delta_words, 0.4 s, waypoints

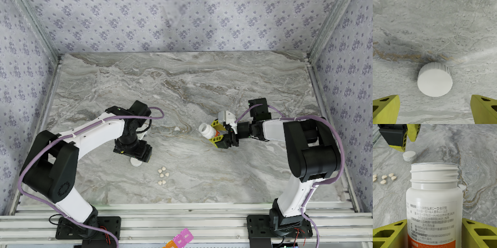R 84 878 463, -94 35 5, 6 1 100, 42. L -189 912 399, -1 100 -1, 94 1 -33, 63. Camera 963, -1 87 50, 100 1 0

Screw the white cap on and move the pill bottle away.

R right 0 tipaway 0 close 42 L left 1 down 37 near 3 tipaway 0 close 5
